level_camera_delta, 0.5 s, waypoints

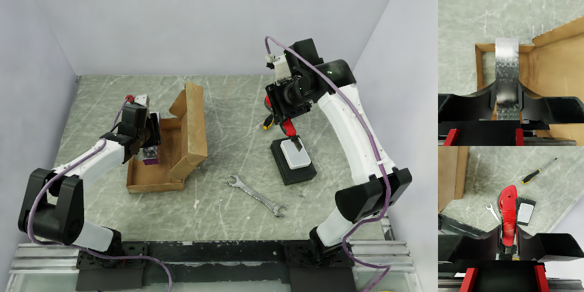R 182 671 504, -21 88 42, 89 0 46, 34. L -217 850 553, 6 68 73, 99 -15 6, 45. Camera 958, 1 85 52, 100 -1 0

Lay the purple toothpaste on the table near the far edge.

R500500500500500500466 L488480573505534507485
